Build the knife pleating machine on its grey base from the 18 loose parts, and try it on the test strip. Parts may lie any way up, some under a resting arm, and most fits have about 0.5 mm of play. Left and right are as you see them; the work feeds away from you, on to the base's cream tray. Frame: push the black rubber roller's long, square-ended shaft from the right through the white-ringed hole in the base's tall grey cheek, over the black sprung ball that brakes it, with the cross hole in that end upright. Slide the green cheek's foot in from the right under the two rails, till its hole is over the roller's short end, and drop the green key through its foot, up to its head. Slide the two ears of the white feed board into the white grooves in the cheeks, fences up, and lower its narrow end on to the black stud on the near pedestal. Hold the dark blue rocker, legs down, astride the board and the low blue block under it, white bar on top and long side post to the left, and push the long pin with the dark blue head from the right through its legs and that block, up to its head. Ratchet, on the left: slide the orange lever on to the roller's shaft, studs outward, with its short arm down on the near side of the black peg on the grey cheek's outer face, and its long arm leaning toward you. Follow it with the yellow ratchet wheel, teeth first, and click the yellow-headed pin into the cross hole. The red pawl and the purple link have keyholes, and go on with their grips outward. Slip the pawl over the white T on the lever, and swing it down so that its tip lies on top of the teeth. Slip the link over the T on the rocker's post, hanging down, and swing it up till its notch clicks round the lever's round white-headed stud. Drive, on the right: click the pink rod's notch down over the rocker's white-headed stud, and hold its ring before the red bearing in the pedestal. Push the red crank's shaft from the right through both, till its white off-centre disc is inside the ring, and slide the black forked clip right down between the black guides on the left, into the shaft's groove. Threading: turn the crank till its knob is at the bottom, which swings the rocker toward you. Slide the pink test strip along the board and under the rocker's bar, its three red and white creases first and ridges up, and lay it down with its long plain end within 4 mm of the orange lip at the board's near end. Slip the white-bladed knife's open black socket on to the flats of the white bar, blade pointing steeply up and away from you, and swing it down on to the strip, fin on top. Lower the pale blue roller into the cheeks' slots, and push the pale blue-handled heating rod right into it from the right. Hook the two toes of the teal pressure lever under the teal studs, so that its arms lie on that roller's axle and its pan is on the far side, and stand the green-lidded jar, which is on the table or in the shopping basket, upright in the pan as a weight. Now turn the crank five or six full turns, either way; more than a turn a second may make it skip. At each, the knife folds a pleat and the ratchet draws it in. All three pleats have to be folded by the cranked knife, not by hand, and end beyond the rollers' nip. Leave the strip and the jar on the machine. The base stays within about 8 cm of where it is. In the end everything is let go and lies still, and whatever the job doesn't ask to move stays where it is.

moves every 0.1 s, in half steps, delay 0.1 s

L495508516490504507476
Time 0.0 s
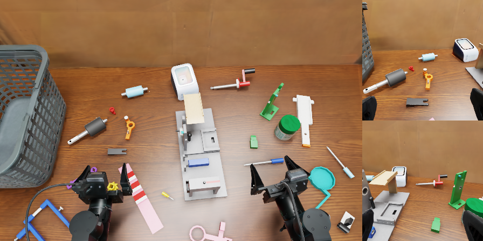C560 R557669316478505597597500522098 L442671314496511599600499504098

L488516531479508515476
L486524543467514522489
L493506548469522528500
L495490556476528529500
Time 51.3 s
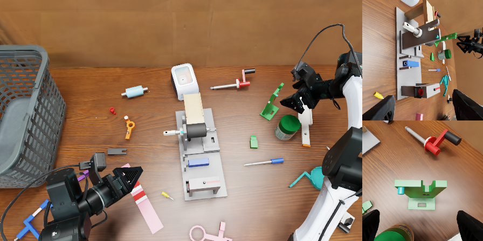C560 R587680380451577541564500577085 L464666307563544564554416505060

R502492504
R502492504
R500494504
hold
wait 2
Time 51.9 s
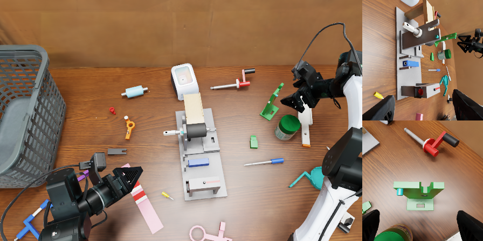C560 R587679381451576542564499577085 L464666307563544564554416505060

R485518511
R473532519
R469542518
R460558508490498503500
R460562504488498501500
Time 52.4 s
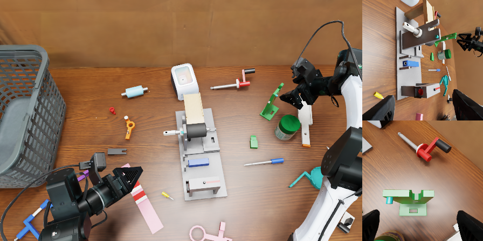C560 R586679385452575546565495576085 L464666307563544564554416505060

R468564502486500501500
R474564497484500501500
R478566497486500501500
R480568499486500501500
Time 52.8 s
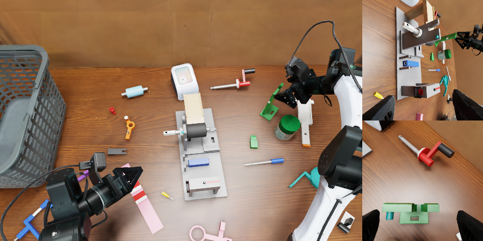C560 R583680387452574547565494576085 L464666307563544564554416505060

R478574495484500501500
R476574497484498501500
R476578495484498501500
R480576495484498501500
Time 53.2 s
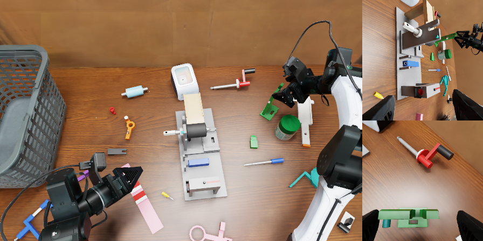C560 R582681388453574548565492575085 L464666307563544564554416505060

R483578491482498503500
R485576489482500503500
R485576489482500503500
R485576489482498503500
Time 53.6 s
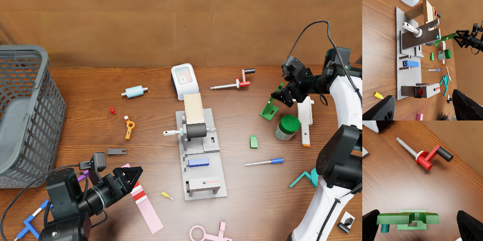C560 R581681388453574548565493575085 L464666307563544564554416505060

R485572489482498501500
R487562491484498501500
R492540492490498501500
R498514496
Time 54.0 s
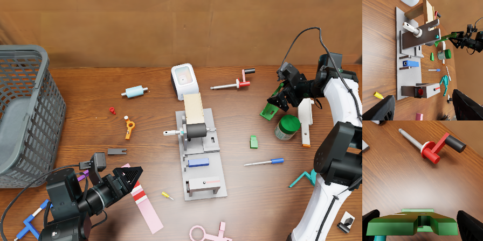C560 R580690387452577542565499576085 L464666307563544564554416505060

hold
hold
hold
R500498500500500500472
R500498500500500500472
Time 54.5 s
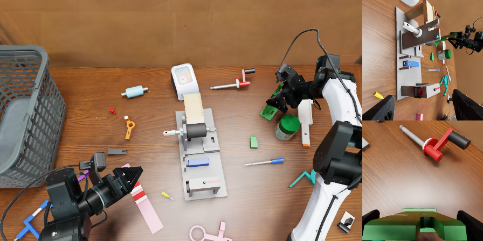C560 R580690387451577542565499576072 L464666307563544564554416505060

R500498500500500500485
R500498500500500498495
R500498500500500498495
R500498502500500500495
R500498502500500500505
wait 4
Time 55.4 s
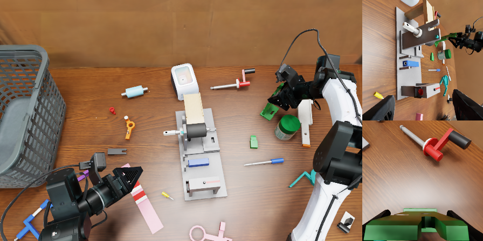C560 R579690387451577542565500576062 L464666307563544564554416505060

hold
hold
R500480502502500500490
R500460502
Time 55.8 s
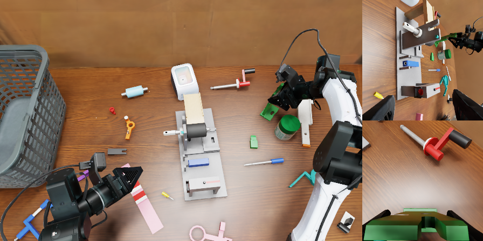C560 R580690387452577541565500576062 L464666307563544564554416505060

R500446502
R500434508508500500490
R475448489510486499490
R450462471508474500490
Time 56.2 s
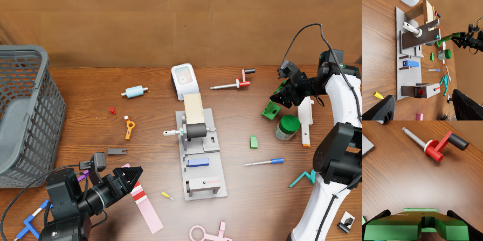C560 R580685386452579539565502576062 L464666307563544564554416505060

R446468465508470502490
R436464455510464501490
R431456450514462503490
R440450455516466503490
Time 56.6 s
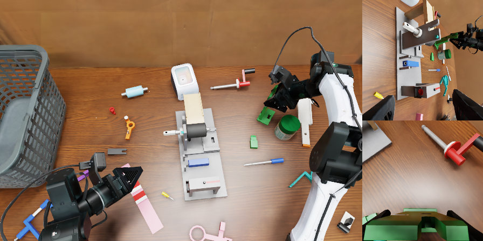C560 R571688379447580528553505585062 L464666307563544564554416505060

R433444453518464505490
R429444448518460505490
R437448451514466505490
R433450451516464507490
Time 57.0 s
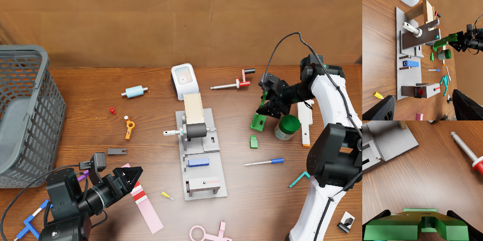C560 R562687372443580519537505593062 L464666307563544564554416505060

R431452448514462507490
R441454451514466507490
R435454451516464507490
R433454446514462507490
